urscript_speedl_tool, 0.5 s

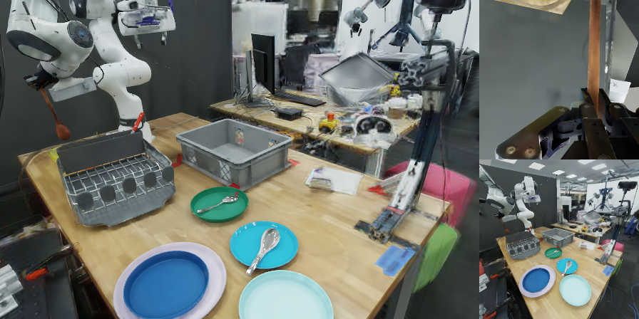R -665 169 971, -76 44 47, -51 5 -86, 12. Camera 540, -2 43 90, 100 5 0

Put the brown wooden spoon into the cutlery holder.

speedl(in_tool([-0.004, 0.002, 0.008, -0.03, -0.01, -0.02]), a=5)
rq_move(255)
